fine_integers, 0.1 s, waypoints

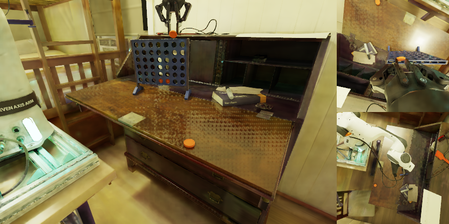R 510 -213 275, 1 -2 -100, -34 94 -2, 30. Camera -79 -630 269, 72 54 -43, 60 -80 -1
51016,-21289,27527,-5453,30879,-280,3007

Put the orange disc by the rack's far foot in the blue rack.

52585,-20536,27815,-5081,30842,-358,0
